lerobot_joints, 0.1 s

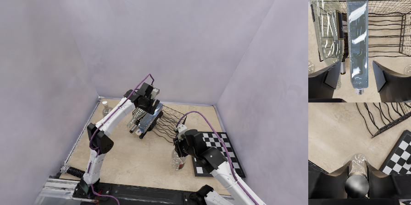R joints 34 54 53 -44 0 -1, 215 -160 199, 58 39 -72, 56 -83 0, 29. L joints -33 124 136 -63 -4 -4, 444 34 240, 55 -27 -79, -45 -89 -1, 72. Camera -94 -27 873, 70 3 -72, 8 -100 3
{"right_j1.pos": 33.7, "right_j2.pos": 53.8, "right_j3.pos": 52.8, "right_j4.pos": -43.6, "right_j5.pos": 0.4, "right_j6.pos": -0.6, "right_grip.pos": 34, "left_j1.pos": -32.6, "left_j2.pos": 124.1, "left_j3.pos": 135.7, "left_j4.pos": -63.4, "left_j5.pos": -3.9, "left_j6.pos": -4.1, "left_grip.pos": 82}

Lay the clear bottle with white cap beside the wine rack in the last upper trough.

{"right_j1.pos": 33.6, "right_j2.pos": 55.6, "right_j3.pos": 64.0, "right_j4.pos": -48.6, "right_j5.pos": 0.2, "right_j6.pos": -0.8, "right_grip.pos": 0, "left_j1.pos": -29.7, "left_j2.pos": 121.6, "left_j3.pos": 135.2, "left_j4.pos": -68.3, "left_j5.pos": -3.1, "left_j6.pos": -3.1, "left_grip.pos": 73}
